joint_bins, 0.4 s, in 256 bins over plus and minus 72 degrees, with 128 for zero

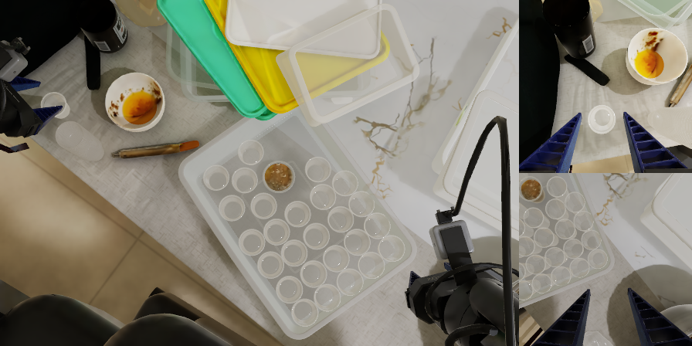R joints -51 -91 51 -134 -78 59 -73, 321 -225 151, 27 26 -93, 71 -71 1, 50. L joints -10 116 -71 -119 89 -19 92, 261 444 84, 59 -17 -79, -28 -96 0, 56. Camera 200 -5 965, 14 8 -99, 51 -86 0

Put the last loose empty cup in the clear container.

128 128 128 128 128 128 128 121 128 121 128 132 133 129 135 135
